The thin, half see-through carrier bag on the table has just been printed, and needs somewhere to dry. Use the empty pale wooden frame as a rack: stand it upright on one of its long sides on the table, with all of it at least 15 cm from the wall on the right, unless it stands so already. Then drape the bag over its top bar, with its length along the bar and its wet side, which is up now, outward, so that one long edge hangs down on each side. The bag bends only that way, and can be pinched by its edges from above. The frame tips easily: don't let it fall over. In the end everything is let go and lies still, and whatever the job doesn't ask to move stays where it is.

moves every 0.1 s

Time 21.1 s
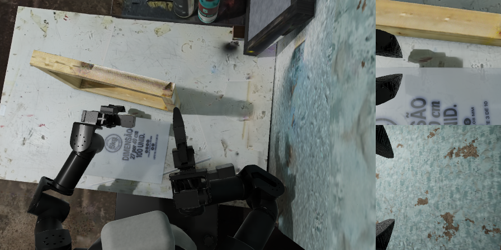C584 R491714290486485598498599515093e559773222 L430857301522596517486521403026e383789211

L500505498500499500500
L500504499
L500504499
L501504499
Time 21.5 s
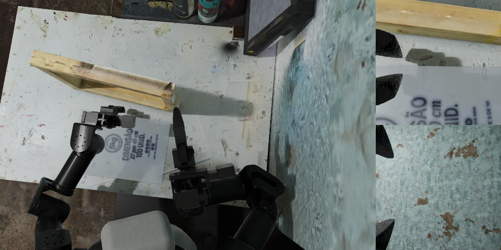C584 R491714290486485598498599515093e559773222 L430858301522596517487520403026e383790210

L501504499
L502504500
L502505500
L502504500
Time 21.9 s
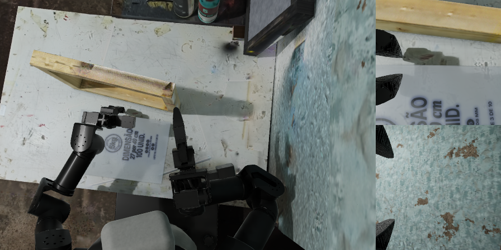C584 R491714290486485598498599515093e559773222 L429860301522596517487520403026e383790210

L502503500
L502504500
L502504499
L500500500
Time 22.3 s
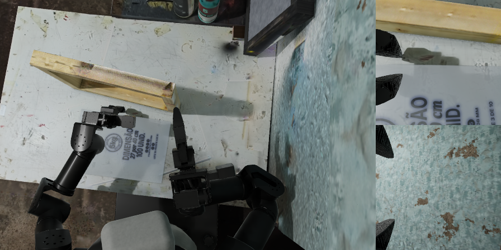C584 R491714290486485598498599515093e559773222 L430860301522596518486521403026e383790210

hold
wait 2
L500502500500500500475
L500503500500500500475
L500502500500500500483
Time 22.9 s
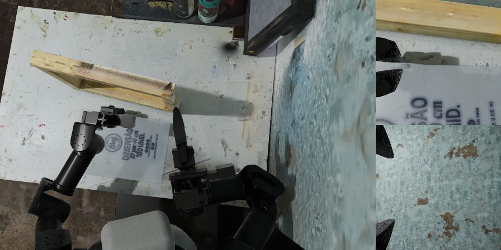C584 R491714290486485598498599515093e559773222 L429860301522596517487521403009e383790211

L501501500500500500492
L501501500500500500492
L501501499500500500492
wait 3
L499487495503501499492
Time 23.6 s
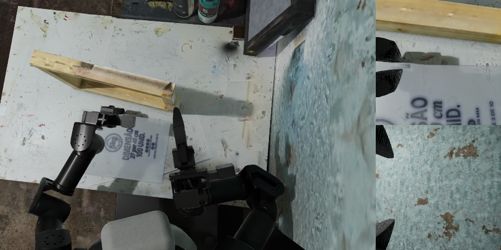C584 R491714290486485598498599515093e559773222 L429860302522596518487521403009e383790211

L497474490505503499492
L491457487508504499492
L488447485510505498492
L487445482511506498492
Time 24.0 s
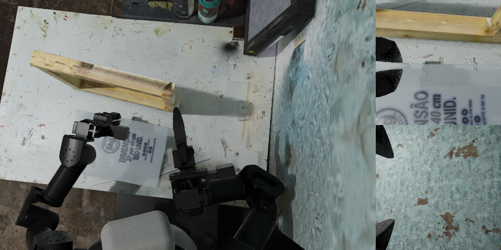C584 R491714290486485598498599515093e559773222 L427843295526593527481532407009e373788200

L487445481511506498492
L487444482511505498492
L486443484512504498492
L487442489512504498492
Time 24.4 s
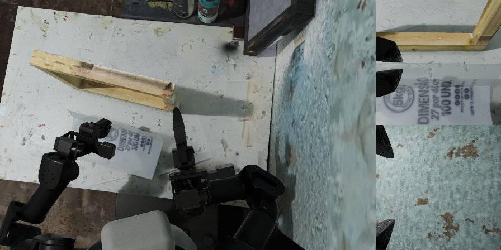C584 R491714290486485598498599515093e559773222 L423822287532587538476546415009e361782189

L487441493511504498492
L490439504511503498492
L493439512510503498492
L498440519509502498492
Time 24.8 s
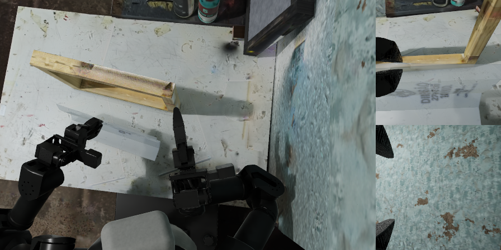C584 R491714290486485598498599515093e559773222 L421802287537581545474556421009e356778186

L501441525510501498492
L505442527509501498492
L506443527507500498492
L508443528507499498492
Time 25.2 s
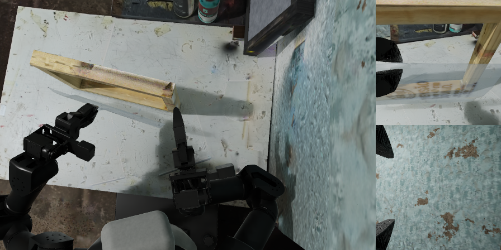C584 R491714290486485598498599515093e559773222 L422780297540575553475565428009e357775200

L509444527507499499492
L509444527506499499492e500474544
L509444527505499499492e500468544
L508444526505497500492
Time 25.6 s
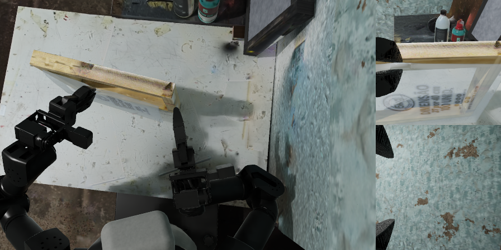C584 R491714290486485598498599515093e559773222 L426756309540570560479570432009e359765219

L510444525504497500492
L512444525503497499492
L510443526503496499492e510456537
L511443525503498500492e508451532
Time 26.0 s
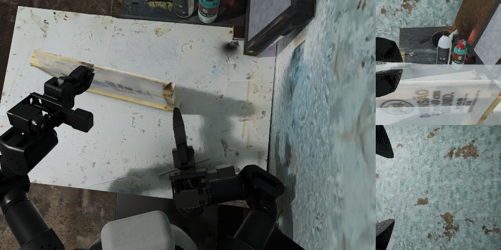C584 R491714290486485598498599515093e559773222 L431735319538567564483573433009e364752235

L508444526503499501492
L506466515
L502487504e501488504
L500498500e497495499
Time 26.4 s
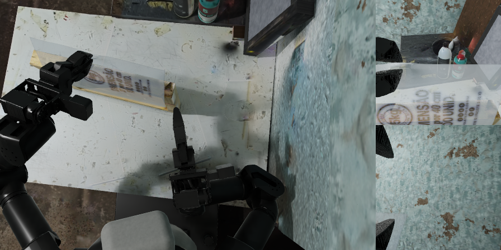C584 R491714290486485598498599515093e559773222 L433724324537567565483573434009e367742241

L498497500
L499497500
L499497500
L499497500
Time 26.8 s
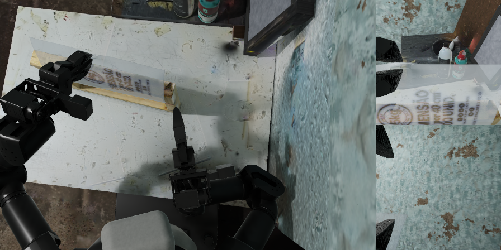C584 R491714290486485598498599515093e559773222 L433724324537567565483573434009e367742241

L499498500
hold
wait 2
L500502503499500500492e501500501
L501510511497500500492e505501504
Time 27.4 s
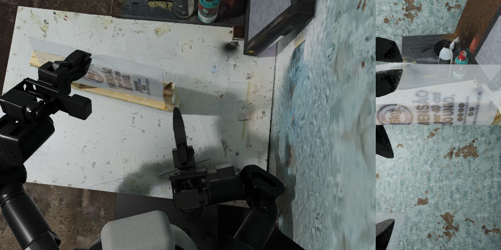C584 R491714290486485598498599515093e559773222 L432724324537566565483574434009e367742241

L504522521494500500492e511503507
L506535529491500501492e516504510
L507545533489500501492e520504512
L509554534488500502492e523504512
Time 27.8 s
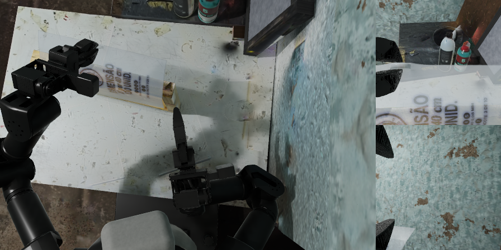C584 R491714290486485598498599515093e559773222 L434738337536574556482565426009e374743245

L510560532487500503492e525504513
L510563528487500503492e526503512
L509562523487500504492e525503511
L507559516488500504492e524502509
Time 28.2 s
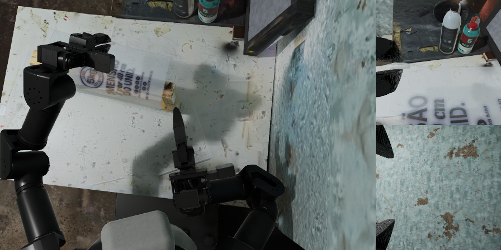C584 R491714290486485598498599515093e559773222 L437759347533583544479552417009e383744249

L506550511491500504492e520502507
L504539506493500503492e515502505
L503524503496501502492e510501503
L502511502e504500501
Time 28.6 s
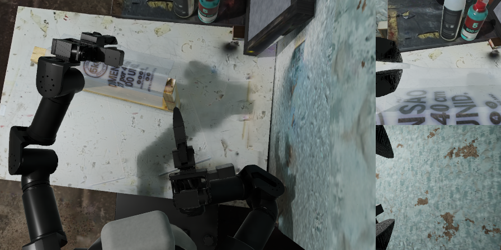C584 R491714290486485598498599515093e559773222 L439775350530589536477543413009e389745251

L501504500
hold
hold
hold
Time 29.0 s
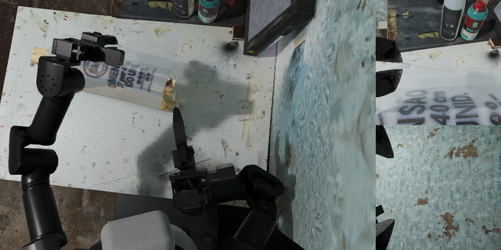C584 R491714290486485598498599515093e559773222 L439775350530589536477543413009e389745251

hold
hold
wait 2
L500500500499500500524
L500500500500500500524
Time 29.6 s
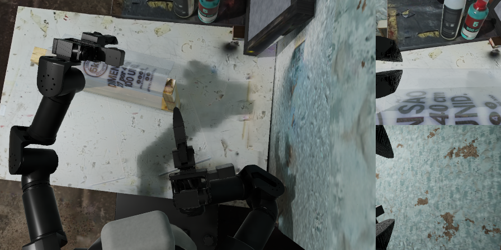C584 R491714290486485598498599515093e559773222 L439776350529589535477542412012e389745251

L500500500500500500521
L500500500500500500509
hold
hold
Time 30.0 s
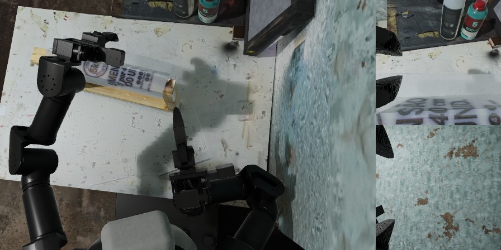C584 R491714290486485598498599515093e559773222 L439776350530589535477542413032e389745251

hold
hold
L500490500
L500479500
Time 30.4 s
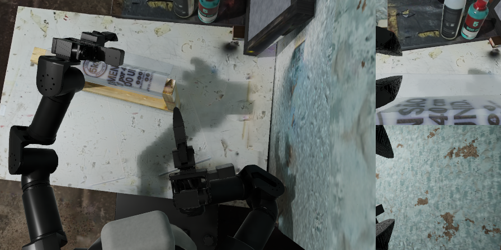C584 R491714290486485598498599515093e559773222 L439774350529589535477542412032e389744252

L501465501504500499500
L502458501507500498500
L501456501511500497500
L500457501514500496500
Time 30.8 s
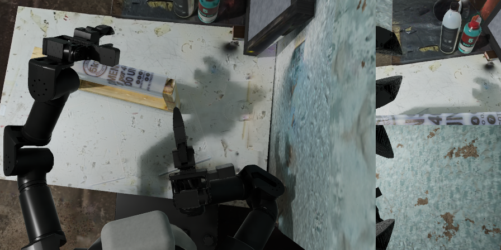C584 R491714290486485598498599515093e559773222 L439758351532584545479552418032e386741251

L500459501514500496500e479497493
L500459500514500496500e481495493
L499475499509500499500
L501492499
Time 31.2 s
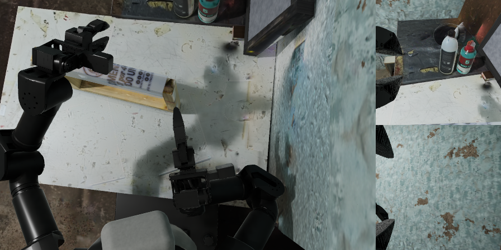C584 R491714290486485598498599515093e559773222 L439746351535575557481565426032e380741249

hold
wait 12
L498497494499501499500e496500498
L494488480498504496500e486502493
L486476461497508492500e473503485
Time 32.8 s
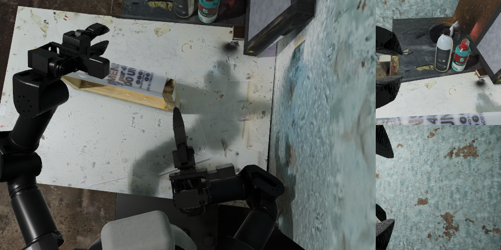C584 R491714290486485598498599515093e559773222 L439743345541574553480564426032e376741247

L478466445498510491500e463504478
L473461433500512494500e460502472
L474462426501513498500e461500470
L476469428502512501500e465497470
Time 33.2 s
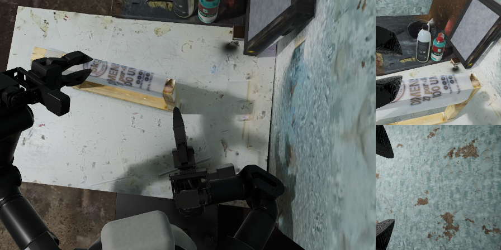C584 R491714290486485598498599515093e559773222 L430729316555572542471564429032e362742237

L482479439502510503500e472497474
L487489461502506503500e483498483
L494496484501502502500e493499493
L498500497
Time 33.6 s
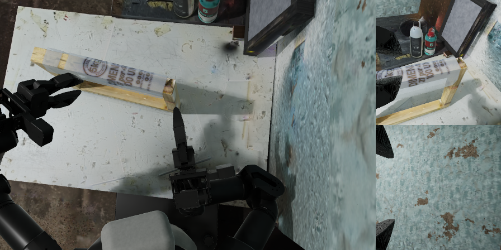C584 R491714290486485598498599515093e559773222 L427724303556573540464564433032e356741231

hold
hold
hold
hold
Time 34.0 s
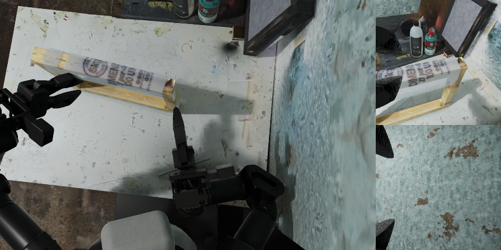C584 R491714290486485598498599515093e559773222 L427724303556573540464564433032e356741231

hold
hold
hold
hold
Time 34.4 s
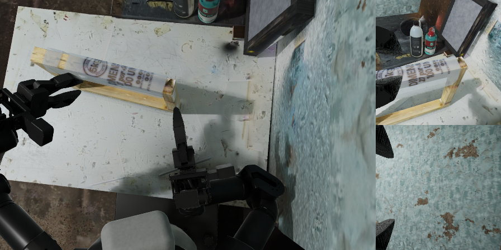C584 R491714290486485598498599515093e559773222 L426724303556573539464564432032e356741231

hold
hold
hold
hold
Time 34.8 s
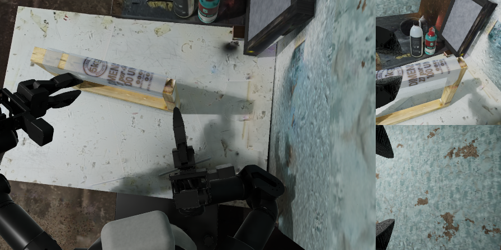C584 R491714290486485598498599515093e559773222 L426724303556573539464564432032e356741231

done
